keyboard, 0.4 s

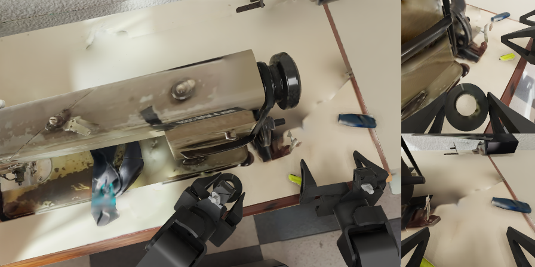R 244 638 113, -14 39 91, 99 -2 16, 99. L 51 632 63, 55 53 64, 76 -1 -65, 52. Camera 677, 0 97 25, 100 0 0

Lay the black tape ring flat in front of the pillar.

L> d10 f14 w2 e1 x41
